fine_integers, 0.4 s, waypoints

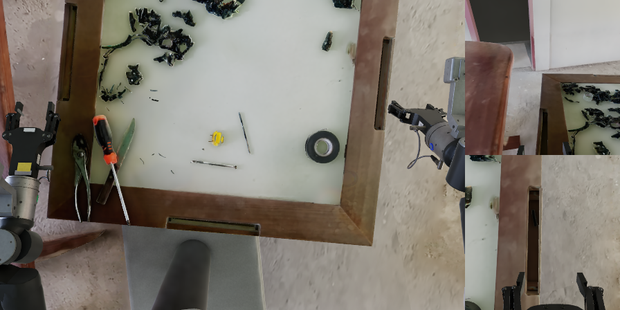R 424 -552 97, 42 -8 -91, -19 -98 0, 69. L 479 218 167, 94 -10 -34, -11 -99 -1, 54. Camera 379 -132 965, -3 -3 -100, -9 -100 3
42380,-55166,9660,30167,-2854,6698,6946,47864,21798,16716,25268,-1440,17717,5373

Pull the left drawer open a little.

42395,-55163,9672,30177,-2855,6697,7040,50892,21287,11658,27881,-428,15052,5188
